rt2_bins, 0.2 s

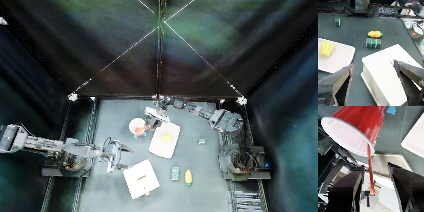R 165 53 138, -48 52 -71, -22 -85 -48, 35. L -21 126 195, -9 -93 -35, -99 4 15, 65. Camera -163 7 1121, 43 -1 -90, 1 -100 2

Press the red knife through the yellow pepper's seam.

0 127 130 125 128 128 127 124 128 128 128 128 128 128 0
